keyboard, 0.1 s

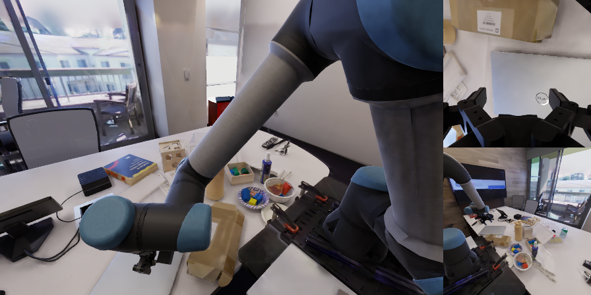R -164 485 323, 1 88 47, -12 47 -88, 85. Camera 651, 1 47 88, 100 -3 0

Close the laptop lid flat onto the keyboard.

esc
